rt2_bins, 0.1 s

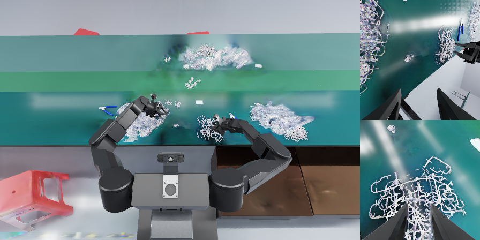R 468 -237 50, 33 64 -69, 89 -46 0, 31. L 513 82 126, -7 -71 -71, -6 -70 71, 49. Camera -140 -39 1237, 48 1 -88, 0 -100 -1

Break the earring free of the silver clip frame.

0 128 127 127 128 128 128 255 127 126 127 128 129 129 128
